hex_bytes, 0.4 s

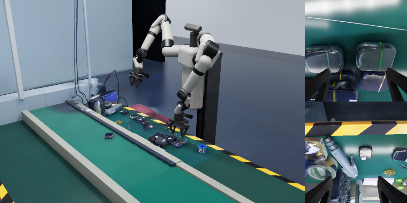R -136 660 2159, -24 95 -19, 64 1 -77, 56. L 150 792 1616, -1 100 -1, 70 0 -71, 72. Camera 842, 0 34 94, 100 0 0

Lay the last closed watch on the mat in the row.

8008008008008008005E180B8898227F982886E31F
